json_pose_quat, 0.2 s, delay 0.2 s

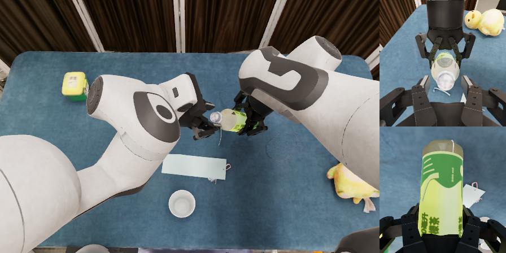R 453 -136 137, -16 39 -91, -93 -36 0, 55. L 421 -53 231, 26 -66 -71, -93 -37 0, 50. Camera 137 -21 859, 37 3 -93, 10 -99 0
{"right": {"position": [0.453, -0.136, 0.137], "rotation": [0.121, -0.807, 0.550, 0.179], "gripper": 0.055}, "left": {"position": [0.421, -0.053, 0.231], "rotation": [0.216, 0.764, -0.519, 0.317], "gripper": 0.050}}

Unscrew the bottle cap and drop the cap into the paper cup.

{"right": {"position": [0.454, -0.136, 0.137], "gripper": 0.016}, "left": {"position": [0.422, -0.054, 0.229], "gripper": 0.006}}
